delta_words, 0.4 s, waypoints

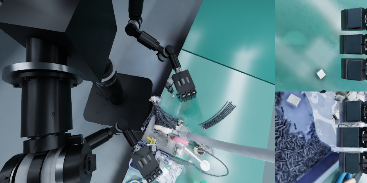R 92 875 -151, 2 100 -4, 7 4 100, 27, tips -111 -69 128, -99 -99 125, -75 -117 125, -53 -136 119. L 261 850 269, 2 99 12, 84 5 -55, 29, tips -112 68 129, -100 102 127, -77 121 127, -53 138 119. Base. Camera 920, 0 95 32, 100 0 0

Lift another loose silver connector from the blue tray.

R left 1 up 2 away 1 tipaway 7 cw 22 tipleft 1 close 1t500499500i500500500m500500500r500500500 L right 0 tipaway 0 close 1t500500500i500500500m500500500r500500500 B500500501
